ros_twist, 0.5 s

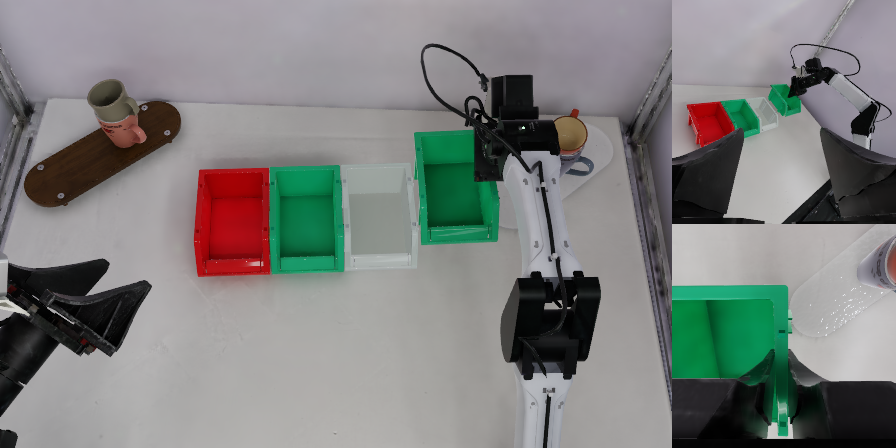R 549 -274 150, 56 4 -83, 7 -100 0, 10. L 204 203 413, 85 -51 14, -51 -72 47, 83. Camera -179 -64 1196, 51 2 -86, 5 -100 0

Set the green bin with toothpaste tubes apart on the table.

right_twist: {linear: {x: 0.000, y: -0.002, z: 0.001}, angular: {x: 0.00, y: -0.01, z: 0.00}}
right_gripper: {position: 0.000}
left_twist: {linear: {x: 0.000, y: 0.000, z: 0.000}, angular: {x: 0.00, y: 0.00, z: 0.00}}
left_gripper: {position: 0.083}
